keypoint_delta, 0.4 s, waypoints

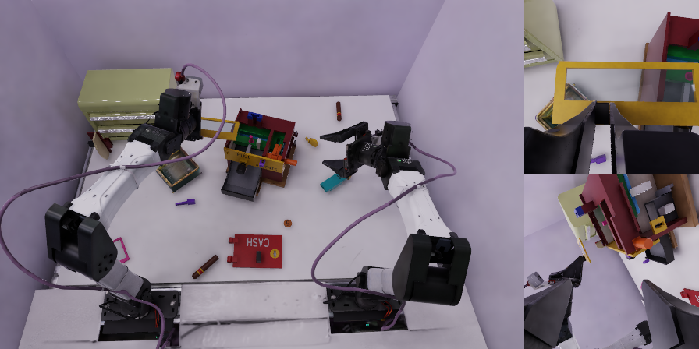R 188 735 518, -60 49 64, 20 86 -47, 75. L -180 719 585, 10 56 82, 99 2 -14, 14. Camera 958, 1 86 51, 100 -1 0

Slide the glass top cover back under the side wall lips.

R500500500500500500500500501 L603542421518480504547481506
